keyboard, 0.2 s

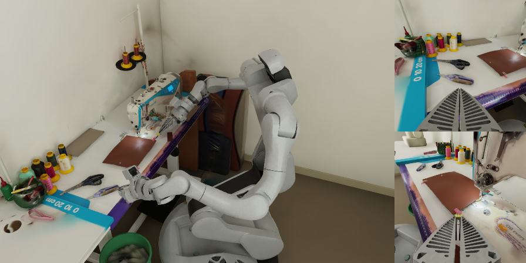R -201 1011 1476, -68 59 -43, -53 0 85, 7. L -329 962 968, -62 56 55, 67 0 74, 0. Base. Camera 1057, 0 56 83, 100 0 0

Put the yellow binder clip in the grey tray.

R> r1 w1 x7
